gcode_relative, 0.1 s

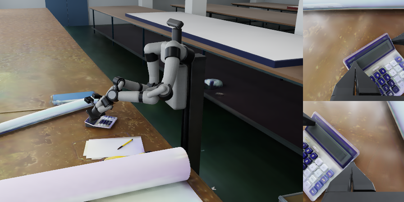R 520 -82 24, 59 12 -80, 23 -97 3, 0. L 596 43 45, 34 -59 -73, -88 -47 -2, 0. Base. Camera 848 1864 823, -31 -89 -34, -94 33 0

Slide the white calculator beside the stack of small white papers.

T1 G91 G1 X0.7 Y14.9 Z0.1 A0.4 B0.0 C1.2 S0.0
T2 G91 G1 X-1.7 Y14.0 Z-0.7 A0.1 B0.0 C1.8 S0.0
